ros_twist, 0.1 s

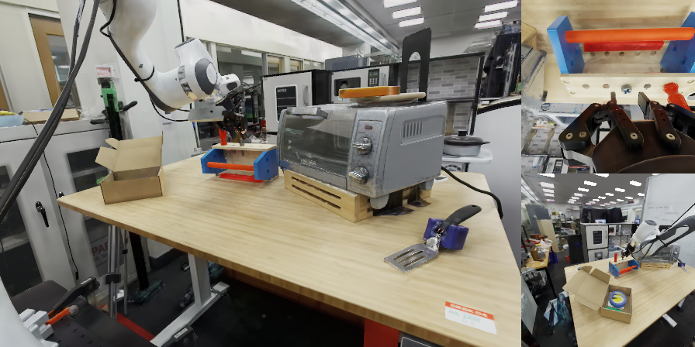R 768 139 159, 55 -4 -84, 4 100 -1, 38. Camera -18 -437 299, 81 51 -28, 51 -85 -7

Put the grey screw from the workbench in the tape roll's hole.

twist: {linear: {x: -0.003, y: -0.005, z: 0.004}, angular: {x: 0.03, y: 0.02, z: -0.01}}
gripper: {position: 0.038}
